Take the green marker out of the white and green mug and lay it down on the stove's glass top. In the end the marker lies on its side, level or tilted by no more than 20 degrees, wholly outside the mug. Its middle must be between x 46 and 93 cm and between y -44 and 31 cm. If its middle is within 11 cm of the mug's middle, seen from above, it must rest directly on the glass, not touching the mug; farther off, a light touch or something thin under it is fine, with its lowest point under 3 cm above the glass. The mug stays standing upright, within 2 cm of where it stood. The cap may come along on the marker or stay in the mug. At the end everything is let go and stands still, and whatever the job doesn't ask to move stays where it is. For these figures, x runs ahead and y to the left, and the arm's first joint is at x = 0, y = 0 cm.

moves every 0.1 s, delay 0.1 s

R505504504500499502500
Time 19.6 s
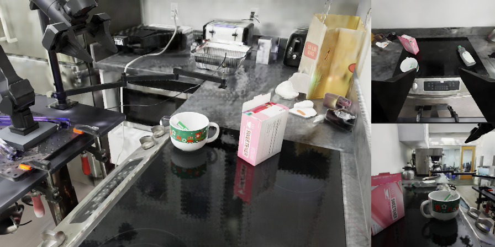C530 R450548421571563468459500409087

R511508507500498504500
R522517516501496508496
R531524522502494511500
R537529526502493513488
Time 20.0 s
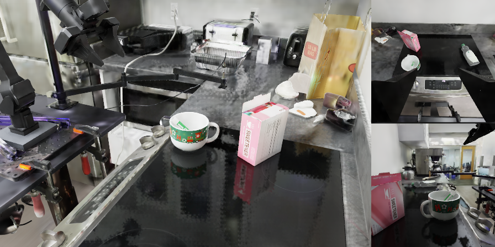C530 R456553425567568472463498407082

R538530526502493514491
R538531526502493514484
R537532525502492514493
R537533525502492513482
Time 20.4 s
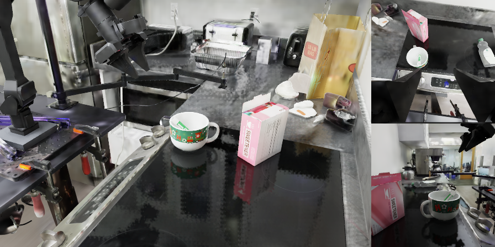C530 R473567437553582481475494403051

R536535525502492514500
R534537523502492514488
R533539522502492514500
R527538516501493512500
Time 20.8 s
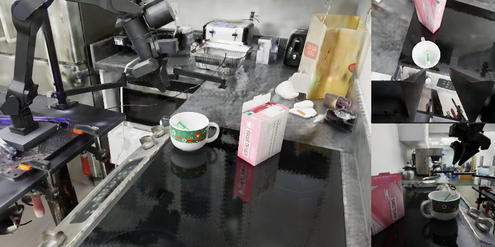C530 R485580445540591488485493401042

R521536512501494511506
R512526507501496508500
R506517503501498505500
R502508501
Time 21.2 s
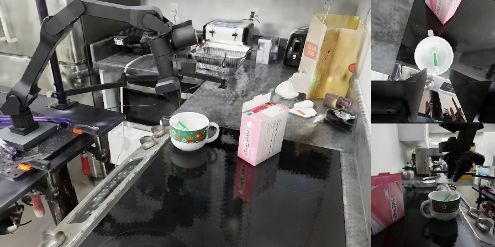C530 R492594450527596492493493400043

R501502500
hold
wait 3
R501505500500499500490
R503511500500498501490
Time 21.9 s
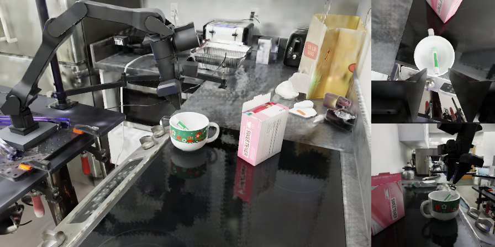C530 R492595450527596492494493400038

R505524499500495503500
R507533497500493505500
R508535497500494504500
R507531497500497502500
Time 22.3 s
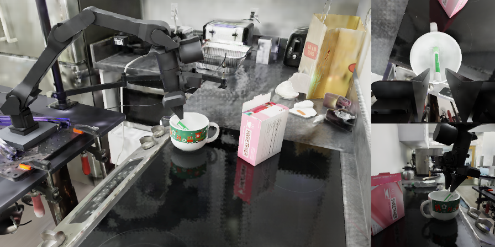C530 R494605449523597494501493400031

R505524499
R503520499
R502513500
R501508500
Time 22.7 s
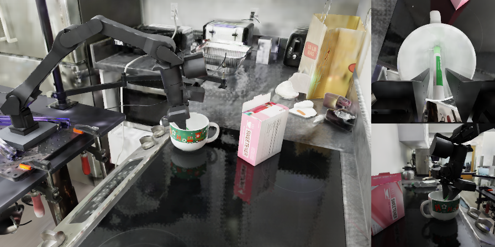C530 R496614449522597494503493400031

R500503500
hold
hold
hold
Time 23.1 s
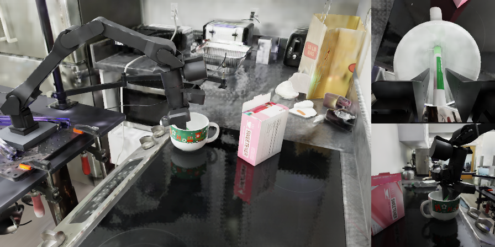C530 R496615449522597494503493400031

R500500500500500500470
R500500500500500500470
R500500500500500500483
R500500500500500500488
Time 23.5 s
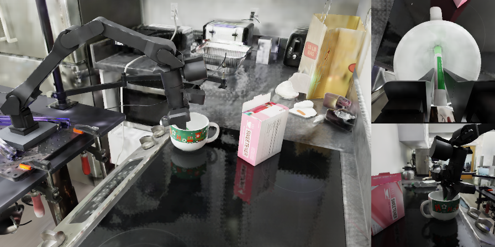C530 R496615449522597494503493400014

R500500499500500500488
R500500500500500500488
R499495500
R499491500
R498475500500501496490
R496463500500502493490
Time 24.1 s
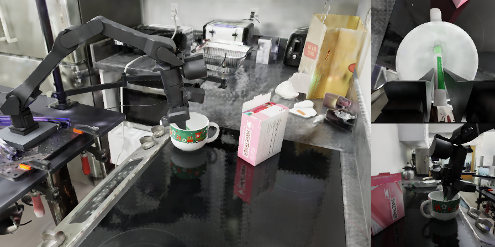C530 R495613449522597494503493400014

R494453500499503490490
R493448499499505488490
R491451485499506485490
R489457470499506483490
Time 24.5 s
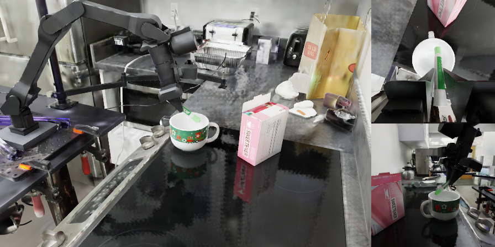C530 R493594448535593492496493400014

R489482452499507481490
R490504446499507481490
R490518442499507481490
R491517442499506481490
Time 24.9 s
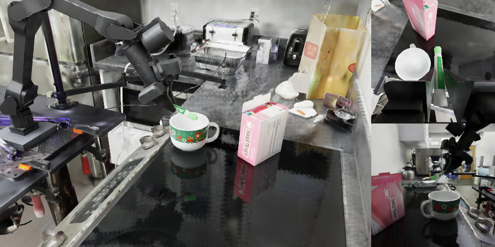C530 R489589429557581486484494401014

R492521444499506482490
R491525445499506483490
R493534456499505485490
R495543465499505488490
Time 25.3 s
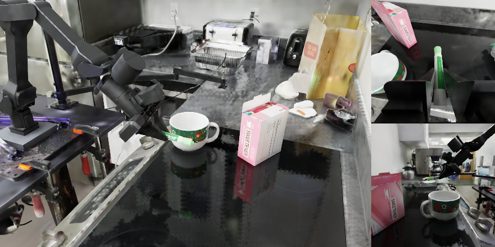C530 R486599407573565480475498403014

R497542481500503492490
R499536491500501495490
R500524498
R500514499
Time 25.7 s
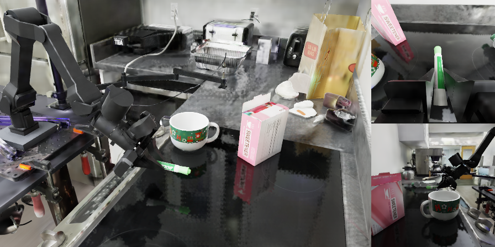C530 R485614400579557477472501404014

R500505500
hold
hold
hold
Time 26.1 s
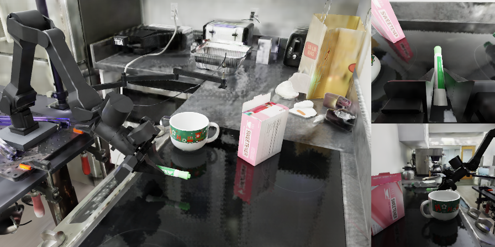C530 R484617400579557477472501404014

R501506500
R501512500
R500518500
R500520501
R500518501
